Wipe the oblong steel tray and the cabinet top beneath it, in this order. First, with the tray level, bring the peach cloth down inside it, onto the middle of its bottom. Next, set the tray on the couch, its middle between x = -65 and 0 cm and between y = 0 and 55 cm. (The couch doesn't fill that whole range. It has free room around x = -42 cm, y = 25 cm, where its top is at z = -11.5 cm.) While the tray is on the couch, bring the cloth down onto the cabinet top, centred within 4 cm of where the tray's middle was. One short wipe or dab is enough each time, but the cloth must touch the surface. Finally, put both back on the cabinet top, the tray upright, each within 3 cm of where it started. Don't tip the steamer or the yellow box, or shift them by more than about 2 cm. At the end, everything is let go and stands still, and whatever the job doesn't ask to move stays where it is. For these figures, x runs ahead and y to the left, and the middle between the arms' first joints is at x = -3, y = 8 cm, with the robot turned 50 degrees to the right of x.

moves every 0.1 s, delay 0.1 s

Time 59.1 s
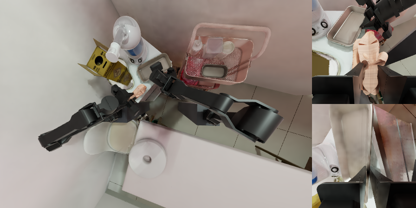C597 R485647294464574557532567433003 L458628262551574544571493430015

R501501499500499500514 L498515503498499501490
R502499498500499500514 L498515502498499501490
R504497496499500499534 L498514502499499501490
R505494494500500499518 L498514503499498501490
R505493493500500500511 L498515503
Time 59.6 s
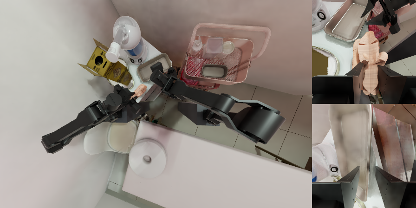C597 R486645293464574557533567434041 L457635264548577543573492432015

R506494493 L498515502498499501490
R505493494 L498515501
R505493494 L500513501
R503496495 L500508500
R504496495 L500507500
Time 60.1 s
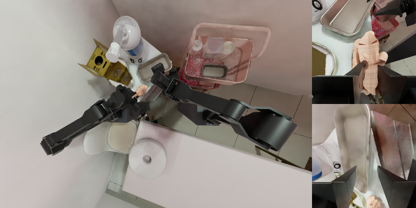C597 R488642291464574557533567434039 L456641265547577542574491433015

R504495495 L500508500
R503496496 L499507500
R503496496 L499503500
R504496495
R504496495
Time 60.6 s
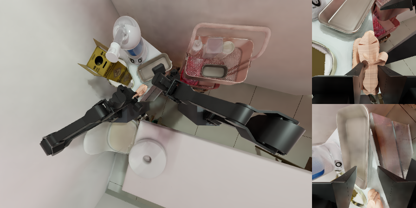C597 R489639289464574557533567434039 L456643265547578542574492433015

R504496496 L500501500499500500514
R503496497 L500502499499500500510
R503497496 L500501500500499500509
R503497497 L500501500500500500495
R503498497 L500499501500500500518
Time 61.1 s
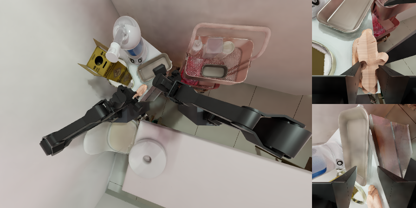C597 R490637287463574557533567434039 L456644265547578542574492433024

R503498497 L500499500500500500518
R503498497 L500499500500500500508
R503497497
R502497497
R502498496 L501499499500500500515
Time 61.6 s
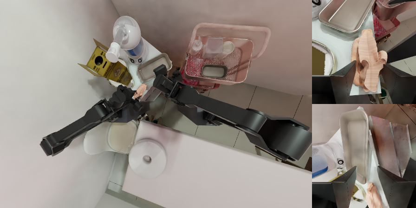C597 R491636286464574557533567434039 L456643265547578542574491433043

R502497497 L500499500500500500515
R503497497 L500498500500500500507
R503498497
R503498497 L500498500
R502499498
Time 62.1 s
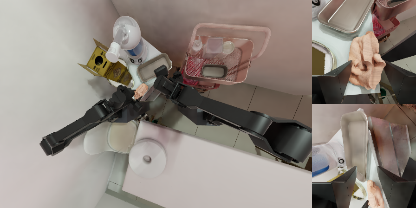C597 R492634285464574557533567434039 L456643265547578541574491433058

hold
hold
hold
hold
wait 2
L501489500500500500515
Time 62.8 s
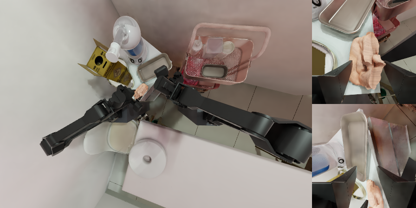C597 R492634284464574557533567434039 L456643265547578542574491433058

L500478500500500500515
L499465499500500500519
L498459498500500500510
L499460497501500500507
L498465495
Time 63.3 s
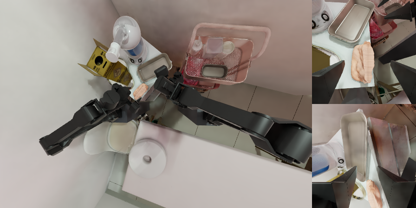C597 R492634284464574557533567434039 L456626264547578542573492433086

L499480497
L499493499
hold
hold
hold
